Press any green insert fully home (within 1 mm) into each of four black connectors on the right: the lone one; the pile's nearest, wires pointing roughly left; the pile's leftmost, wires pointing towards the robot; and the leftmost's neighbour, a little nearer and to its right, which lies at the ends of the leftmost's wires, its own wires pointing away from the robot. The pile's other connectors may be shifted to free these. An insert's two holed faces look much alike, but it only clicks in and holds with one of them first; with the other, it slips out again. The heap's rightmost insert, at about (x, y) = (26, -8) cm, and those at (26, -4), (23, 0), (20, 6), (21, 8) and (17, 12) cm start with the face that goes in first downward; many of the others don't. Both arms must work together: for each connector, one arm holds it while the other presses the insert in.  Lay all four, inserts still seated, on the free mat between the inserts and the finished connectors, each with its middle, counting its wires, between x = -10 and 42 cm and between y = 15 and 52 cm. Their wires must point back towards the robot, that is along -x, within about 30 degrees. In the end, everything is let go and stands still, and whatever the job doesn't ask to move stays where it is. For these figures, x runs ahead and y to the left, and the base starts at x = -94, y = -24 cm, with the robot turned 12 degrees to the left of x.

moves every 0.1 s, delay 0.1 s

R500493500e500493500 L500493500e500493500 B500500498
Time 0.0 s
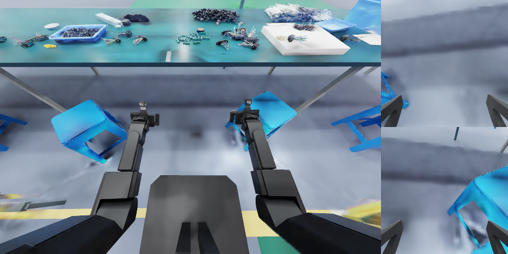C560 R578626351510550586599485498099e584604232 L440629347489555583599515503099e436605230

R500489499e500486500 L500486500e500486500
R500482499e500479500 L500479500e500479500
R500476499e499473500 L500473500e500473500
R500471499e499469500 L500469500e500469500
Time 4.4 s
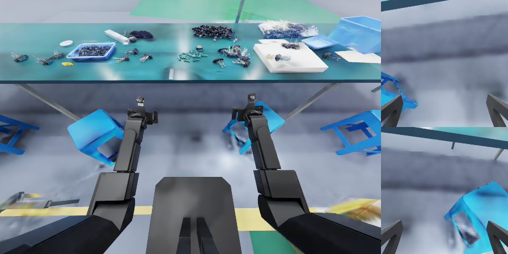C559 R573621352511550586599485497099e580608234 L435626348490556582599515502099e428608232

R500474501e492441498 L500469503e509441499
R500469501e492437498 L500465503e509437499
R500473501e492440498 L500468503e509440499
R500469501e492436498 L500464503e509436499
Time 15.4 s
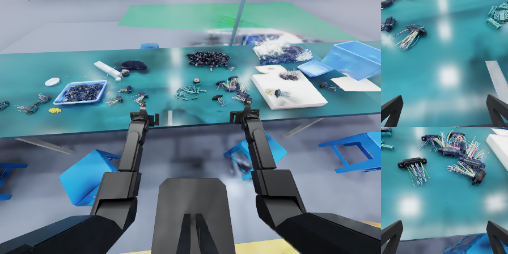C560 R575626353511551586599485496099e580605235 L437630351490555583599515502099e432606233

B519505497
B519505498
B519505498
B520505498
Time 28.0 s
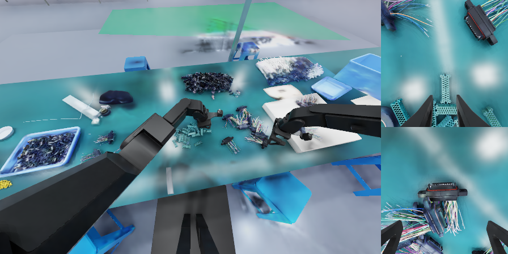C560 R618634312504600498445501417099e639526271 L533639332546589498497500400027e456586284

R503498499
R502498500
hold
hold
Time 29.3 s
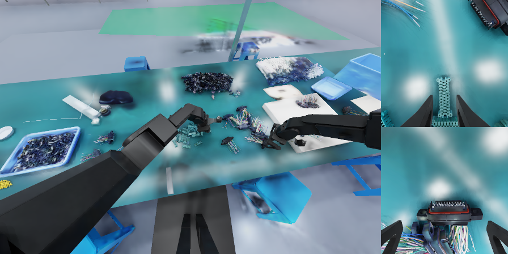C560 R622646312502600505444506418099e636532273 L534650331543590500494502400027e458585285

R492505499 L502499500
R491505499 L502499501
R492505499 L501499500
R493503500
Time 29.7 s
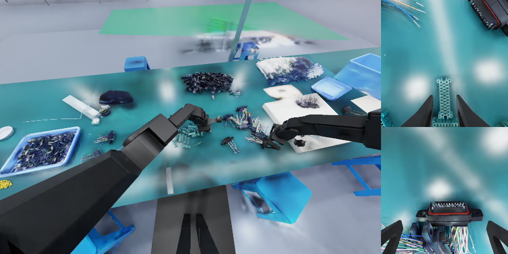C560 R622647312502600505444506418099e636533273 L534650331543590500494502400027e458585285

R497501501
hold
hold
hold
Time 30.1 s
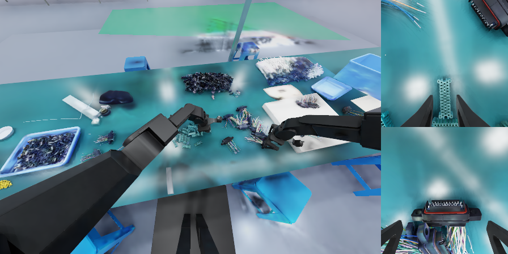C560 R620648312502600504444505417099e635534274 L534650331543590500494502400027e458585285

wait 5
R500501500499499499500 L500500500
R499503500497498499500 L499501500500499499500
R499504501497498499500 L499502500
R500504500497498499500 L498504499499499499500
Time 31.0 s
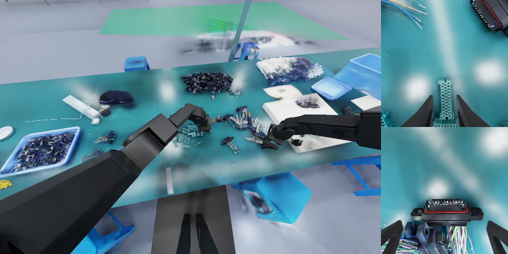C560 R619649313502600504446504416099e634534275 L535650332544590500495503400027e458585285

R502502497 L498503499
R503500497 L496505498
R503499497 L497504498
R502499497 L497503498
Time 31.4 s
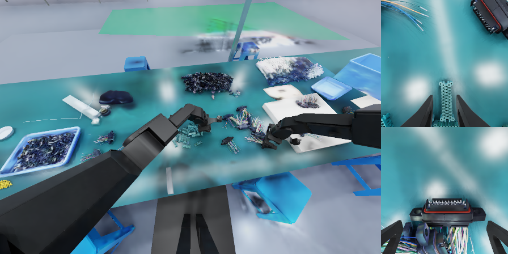C560 R619650314503600502447503415099e633535276 L535650332545589500495503400027e458585285

R502499497 L497503498
R502499498 L497503498
R501499499 L498502499
R501499499
hold
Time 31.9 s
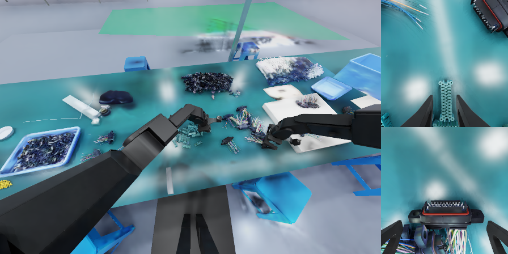C560 R619650313503600501447503415099e633535276 L535650332545589500496502400027e458585285

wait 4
R501498500
R501498500
hold
R501499500 L499501499499500500500
R501500500499499499500 L499503499498499500500
R501501499498499499500 L498503499
R501502500498499500500 L499502499
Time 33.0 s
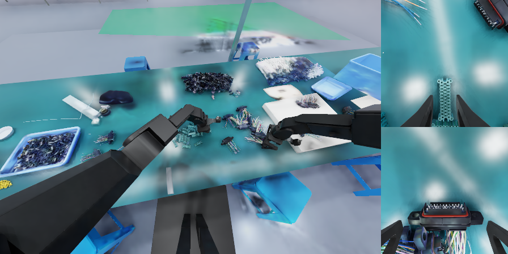C560 R620650312503600500447502415099e633535277 L534652331545590499497501400027e458585285

R498502502498498500500 L500500500499499499500
R497503502498498499500 L500501500
R494504503 L500501500
R495505502 L500501500
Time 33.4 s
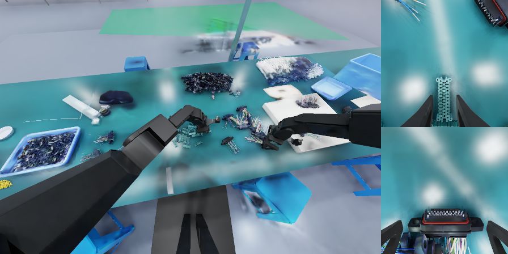C560 R621651312504600498448500415099e632536277 L533653331545589499497500400027e458585285

R496507501 L501501500
R496508500 L501502499
R495508500 L501502499
R495507500 L502501499e498495504
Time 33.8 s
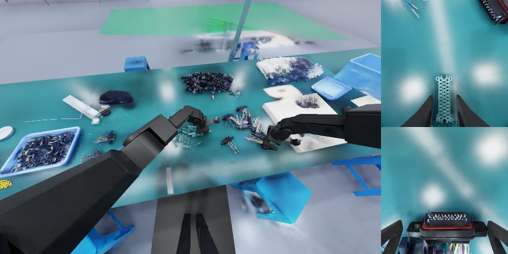C560 R622653312505600497448500415099e631537278 L533654331545589499498500400027e458585285

R496505500 L503500499e498495504
R496503500 L501497501
R495501501 L500495505
R494501500 L500495504
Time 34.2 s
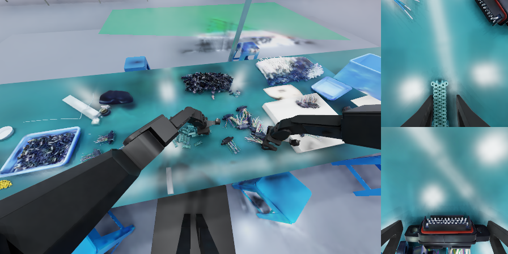C560 R622654312505600497448500415099e630538279 L534655330545589498497499400027e459585286

R494501500 L500495504
R494501500 L500495503
R495501500 L500497501
R497501500 L500498501
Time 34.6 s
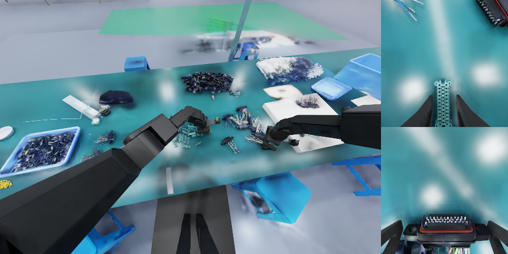C560 R621654312505600497448500414099e630538279 L534654331545589498497499400027e459584287

hold
hold
hold
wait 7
R500498500500500500460 L500499500500500499473
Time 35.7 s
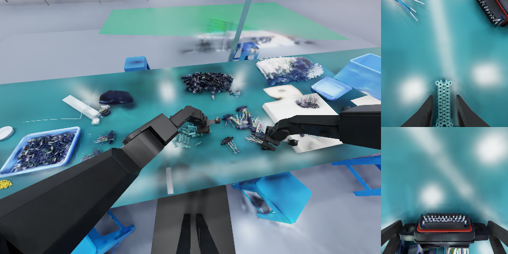C560 R620655312505600497449500414099e630539280 L534654331545589498497500400027e459584287

R501498500500500500460 L500499500500500499473
R500498500500500500460 L499499500500499500487
R501498501500500500460 L500499500500500500489
R500498500500500500460 L501499499500500500489
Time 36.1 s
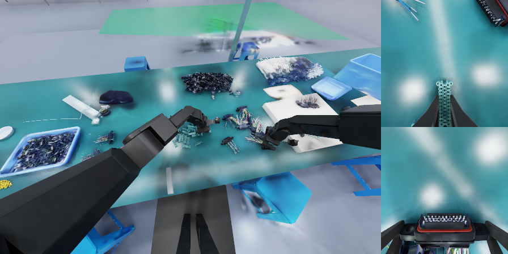C560 R620655312505600497449500414093e630539280 L534654331546589498498499400012e458584287

L500499499501500500489
R502494492 L501494499500500498490
R504489484 L501490499500500495490
R506485474 L503483500500500492490
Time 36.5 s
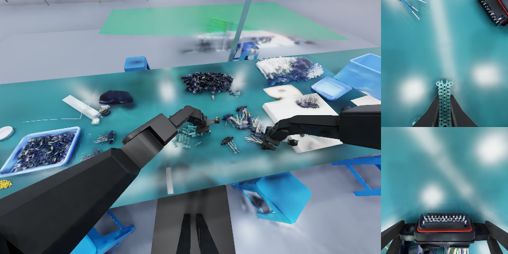C560 R619655311505600497449500414093e631538279 L533654331546589499498500400012e457584287

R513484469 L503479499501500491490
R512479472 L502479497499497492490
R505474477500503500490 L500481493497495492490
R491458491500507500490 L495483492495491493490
